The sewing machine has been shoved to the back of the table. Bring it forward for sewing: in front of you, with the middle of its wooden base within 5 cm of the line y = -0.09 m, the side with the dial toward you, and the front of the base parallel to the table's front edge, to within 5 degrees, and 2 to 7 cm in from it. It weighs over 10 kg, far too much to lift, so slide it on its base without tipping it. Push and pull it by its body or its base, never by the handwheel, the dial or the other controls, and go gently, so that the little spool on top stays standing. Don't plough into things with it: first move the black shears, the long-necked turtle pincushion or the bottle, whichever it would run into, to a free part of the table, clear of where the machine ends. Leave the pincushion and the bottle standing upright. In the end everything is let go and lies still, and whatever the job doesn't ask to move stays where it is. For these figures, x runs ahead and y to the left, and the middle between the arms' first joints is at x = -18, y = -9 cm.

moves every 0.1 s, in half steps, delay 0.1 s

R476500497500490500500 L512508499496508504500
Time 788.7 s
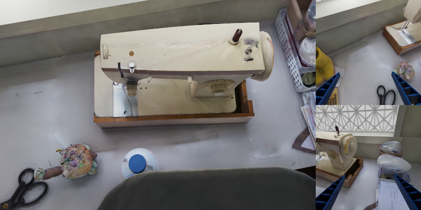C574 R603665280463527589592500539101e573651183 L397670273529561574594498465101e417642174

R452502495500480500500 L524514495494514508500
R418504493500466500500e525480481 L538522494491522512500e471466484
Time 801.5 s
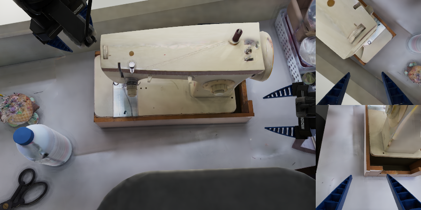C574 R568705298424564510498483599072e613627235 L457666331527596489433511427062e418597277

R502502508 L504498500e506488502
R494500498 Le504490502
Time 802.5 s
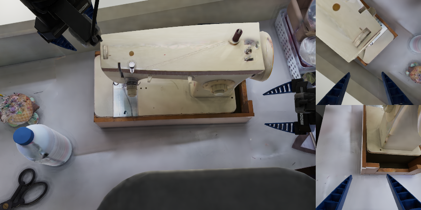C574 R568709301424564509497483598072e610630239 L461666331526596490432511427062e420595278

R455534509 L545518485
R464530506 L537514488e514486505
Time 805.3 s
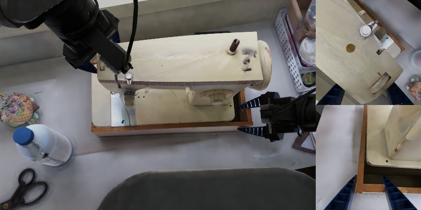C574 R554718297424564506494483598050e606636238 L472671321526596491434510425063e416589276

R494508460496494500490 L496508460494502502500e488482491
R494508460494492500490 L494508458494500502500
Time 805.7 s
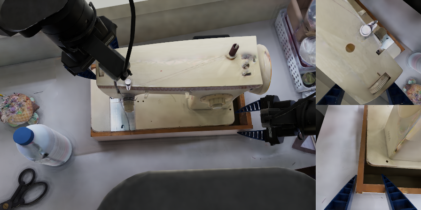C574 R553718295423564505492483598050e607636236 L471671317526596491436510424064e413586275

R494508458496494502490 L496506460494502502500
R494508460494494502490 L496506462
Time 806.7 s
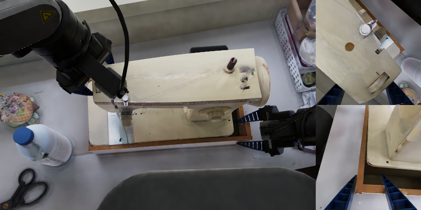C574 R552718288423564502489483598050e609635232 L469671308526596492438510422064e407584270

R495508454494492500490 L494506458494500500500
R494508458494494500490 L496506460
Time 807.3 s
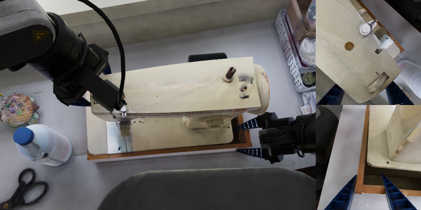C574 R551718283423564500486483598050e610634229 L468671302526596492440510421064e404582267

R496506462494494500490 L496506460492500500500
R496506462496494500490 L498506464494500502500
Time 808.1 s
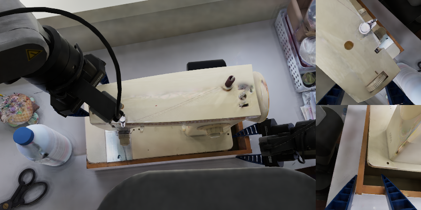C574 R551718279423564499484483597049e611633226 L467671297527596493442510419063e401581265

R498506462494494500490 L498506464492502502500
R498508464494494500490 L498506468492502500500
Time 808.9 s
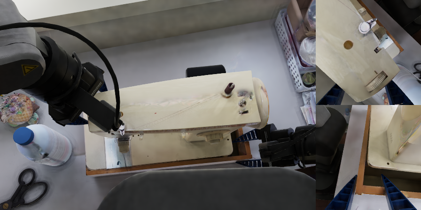C574 R550718275423564497483483597049e612633224 L466671293527596493443510419063e399581263

R496506466494494500490 L498506466492500502500
R496506468494494500490 L496506468494502502500
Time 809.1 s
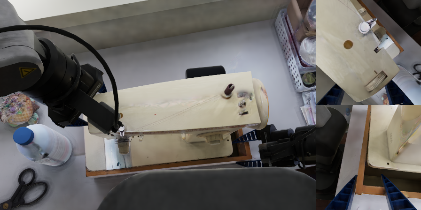C574 R550718275423564497482483597049e612633224 L466671292527596493444510418063e398581262

R494506468494494502490 L496506470494502500500
R496506468494494502490 L496506470494500500500
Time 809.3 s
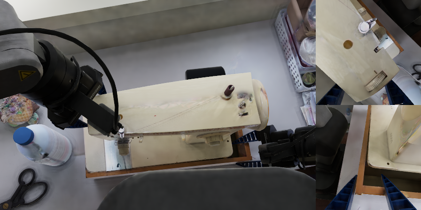C574 R550718274423564496482483597049e612633224 L466671291527596493443510418063e398581262

R496506470496496500490 L497506474494500502500
R496506472496496500490 L497506474492502502500
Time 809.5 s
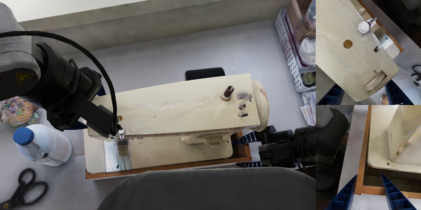C574 R550718274423564496481483597049e612632224 L466671291527596494444510418063e397581261

R496506472494496502490 L499506474494504502500
R496506472494496502490 L500506472494502502500
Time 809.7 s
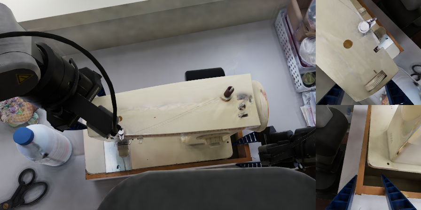C574 R550718273423564497481483597049e612632224 L466671291527596493444510418063e397581261

R500500500500500500490 L500500500500500500500
hold
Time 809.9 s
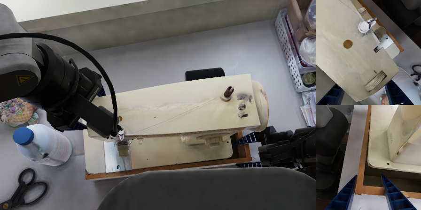C574 R550718273423564497481483597049e612632224 L466671291527596494444510418063e397581261

hold
L500502496
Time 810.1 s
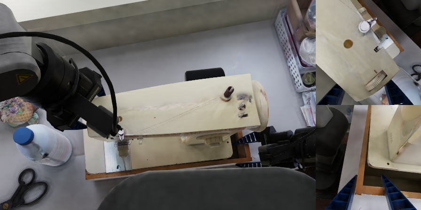C574 R550718273423564497481483597049e612632224 L466671291527596494444510418062e397581261

L500502496
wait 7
L501502490
L501504484496500502500
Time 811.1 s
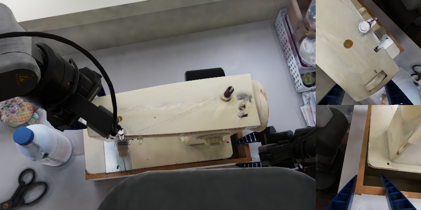C574 R550718273423564497481483597049e612632224 L466671291527596494444510418062e397581261

L501504474494502502500
L500506468494504502500
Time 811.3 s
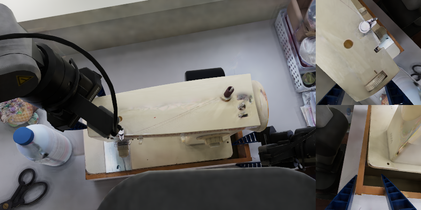C574 R550718273423564497481483597049e612632224 L466671291527596494445510417063e397581261

L500506462492504500500
L499506456492502500500
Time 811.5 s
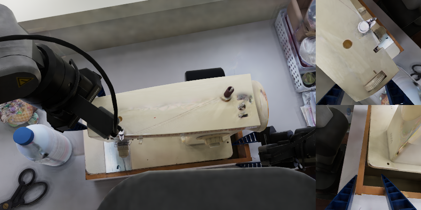C574 R550718273423564496481483597049e612632224 L466671290527596494444511418064e397581261

L499506456492502500500
L500506462492504502500
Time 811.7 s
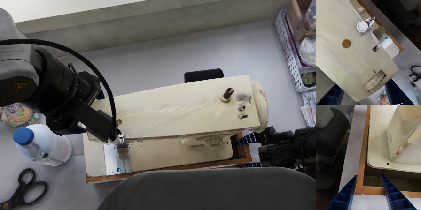C574 R550718273423564496481483597049e612632224 L465671288527596494444510417064e396581260

L502506464494504500500
L500506462494502500500
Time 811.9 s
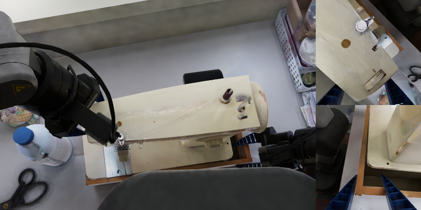C574 R550718273423564496481483597049e612632224 L465671288527596494444510418064e396581259

L500506458492502500500
L502506466492504502500
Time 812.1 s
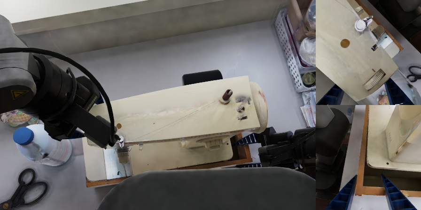C574 R550718273423564496481483597049e612632224 L465671286527596494444510417064e395580259

L502506466494504502500
L502506464494504500500
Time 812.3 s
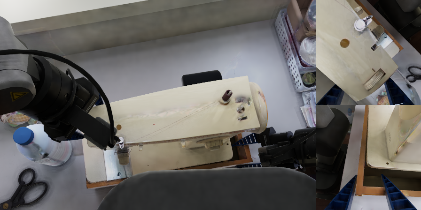C574 R550718273423564496481483597049e612632224 L465671286527596494444510417064e395580258

L502506460492504500500
L502504464492502500506
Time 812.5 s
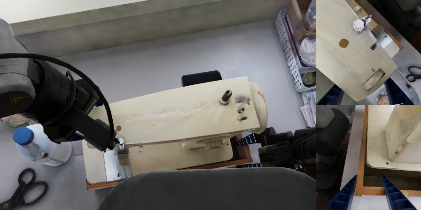C574 R550718272423564495481484597050e612632224 L465671285527596494444511418064e395580258

R500500504 L502504466492502500500
R500500504 L504504470494502500500
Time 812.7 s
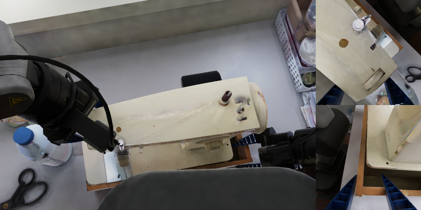C574 R550718272423564495481484597050e612632224 L465671284527596494444510418064e395580258

R500500506 L503504476494502500500
R500500506 L503502480494504500500
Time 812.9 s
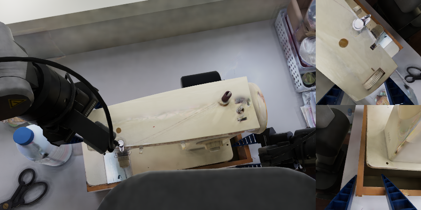C574 R550718272423564495481484597050e612632224 L464671284527596494445510417064e394580258

R500500506 L503502482
R500500504 L503502484496500500500
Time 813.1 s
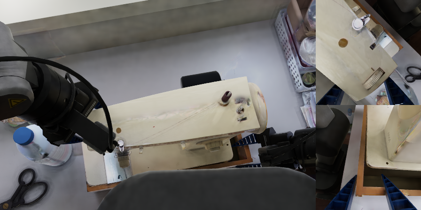C574 R550718272423564495481484597050e612632224 L464671284527596494444510418064e394580258

R500500504 L503500486
R500500506 L503500488
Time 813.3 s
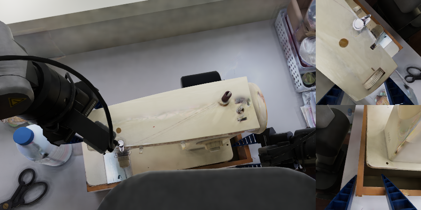C574 R550718272423564495481484597050e612632224 L465671284527596494445510417064e395580258

R500500506 L503500490498502500500
R500500506 L502498494
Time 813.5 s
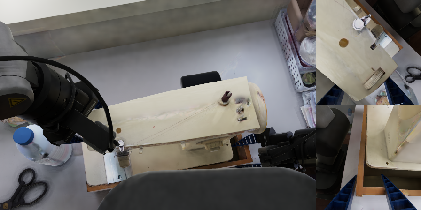C574 R550718272423564495481484597050e612632224 L464671284527596494445510417064e395580258

R500500504 L502498496500502500500
R500500504 L502498496
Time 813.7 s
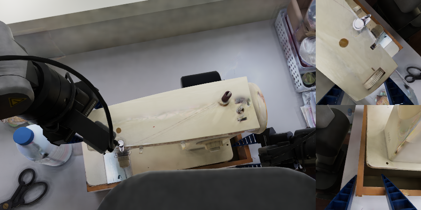C574 R550718272423564495481484597050e612632224 L464671284527596494444510418063e395580258

R500500506 L502498496
R500500506 L502498494
R500500506 L502498494
R500500504 L502498494
R500500504 L502498494
R500500506 L502498494
R500500506 L502498494
R500500506 L502498494
R502498506502500500521 L500498504500500500500
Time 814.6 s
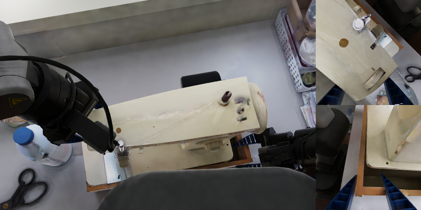C574 R550718272423564495481484597050e612632224 L464671284527596494444510418063e395580258

R502496508502500500521 L497496512502498500500
R510490507500500500516 L489490513
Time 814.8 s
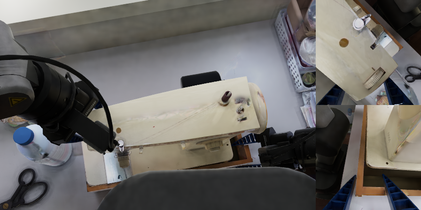C574 R550718273423564496481483597060e612632224 L464671284527596494444510418062e395580258

R518484505 L483482517
R536472506 L473468520
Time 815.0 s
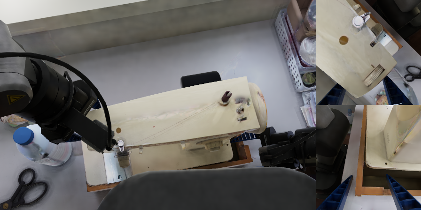C574 R550718273423563495481483597069e612632224 L464671284526596493444510418061e394580258

R546464507 L469458522
R556454507 L462450526
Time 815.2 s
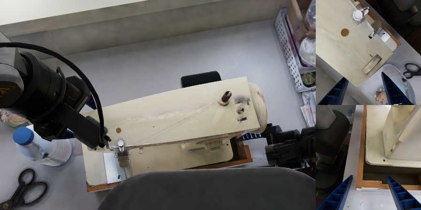C574 R554714273423563495481484597069e614630224 L460667286526596493444509418061e393578255

R564448506 L458446526
R556456505 L467456522
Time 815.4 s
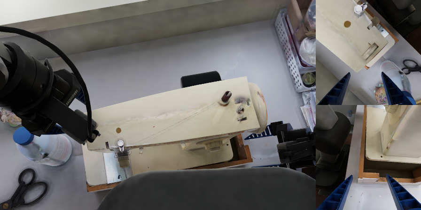C574 R559710274423563495481484597069e616626223 L456662287526596493444509418061e392576252

R546466505 L475466519
R524480503 L487480513
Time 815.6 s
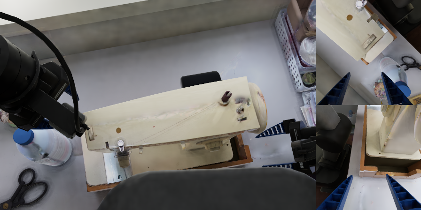C574 R564706274423563495481483597069e618623223 L453659289526596493444510418061e391575250

R512492505 L495490512
R504498502 L500496506
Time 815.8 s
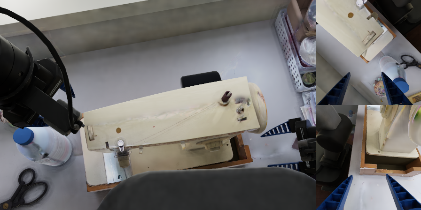C574 R566704274423564496481483597069e618622223 L452657289526596494444510417061e390575249

R504498502 L500496506
R502496502 L500496506
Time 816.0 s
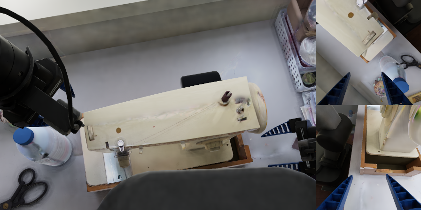C574 R566705274423564496481484597069e618622223 L452657289526596494444510417061e390575249

R502496502 L500496506
L500498504
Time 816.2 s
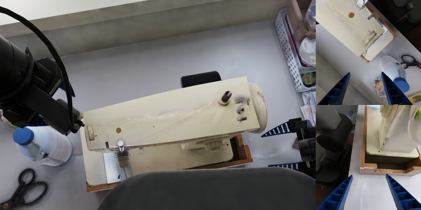C574 R566704274423564496481484597069e618622223 L452657290527596494445510417061e390575249

hold
hold
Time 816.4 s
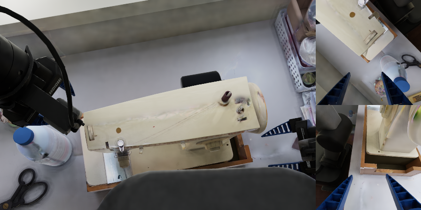C574 R566704274423564495481484597069e618622223 L452657290527596494445511417061e390574249

hold
hold
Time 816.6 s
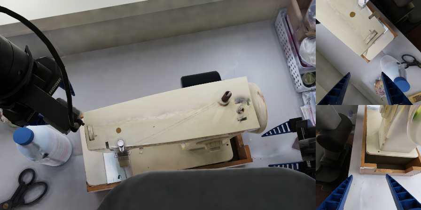C574 R566704274423564496481483597069e618622223 L452657290527596495445511417061e390574249

hold
hold
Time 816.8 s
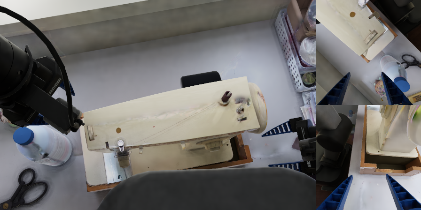C574 R566704274423564496481483597069e618621223 L452657290527596495445511417061e390574249

hold
hold
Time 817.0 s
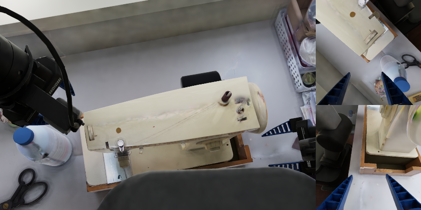C574 R566704274423564496481483597069e618621223 L452657290527596495445511417061e390574249

hold
hold
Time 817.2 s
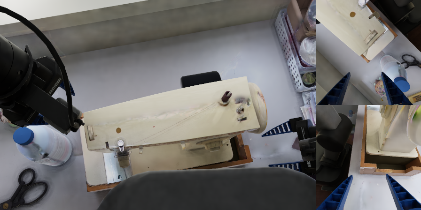C574 R566704274423564496481483597069e618621223 L452657290527596495445511417061e390574249

hold
hold
